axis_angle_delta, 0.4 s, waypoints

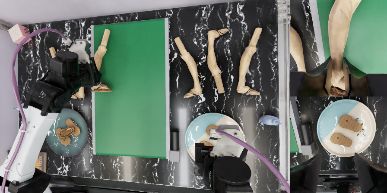R 282 -285 182, 41 0 -91, 1 -100 0, 62. L 534 122 76, 47 -4 -88, -6 -100 2, 20. Camera 453 -198 705, -1 20 -98, -1 -98 -20

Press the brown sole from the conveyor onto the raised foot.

right position: 0.0 0.0 0.0; rotation: -0.44 -0.05 0.90 0.1; gripper: 6.2
left position: 0.9 -0.4 -1.2; rotation: -0.21 -0.97 0.09 1.1; gripper: 0.0
